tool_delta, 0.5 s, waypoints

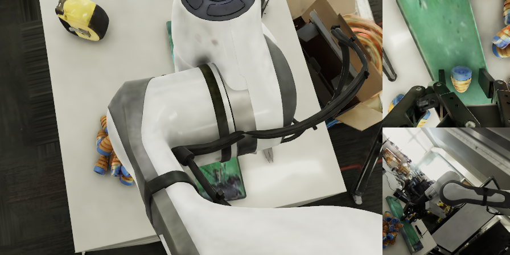R 21 666 211, 0 100 -1, -99 0 15, 48. Camera 700, 0 97 26, 100 0 0

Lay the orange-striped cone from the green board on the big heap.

R500498497501500500499
